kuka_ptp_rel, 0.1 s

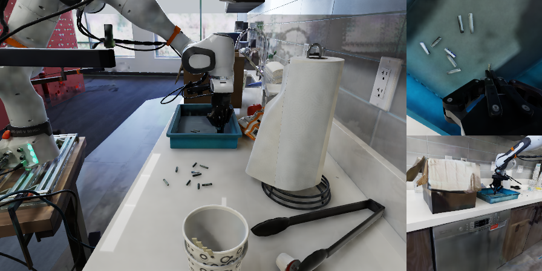R joints -7 34 -5 -97 4 133 44, 668 -123 16, 1 0 -100, 85 53 1, 5. Camera 383 -968 380, 23 89 -39, 97 -25 0

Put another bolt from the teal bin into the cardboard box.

PTP_REL {A1 0.17, A2 -1.07, A3 -0.05, A4 0.02, A5 -0.13, A6 -1.21, A7 0.21}
GRIP(0.2)
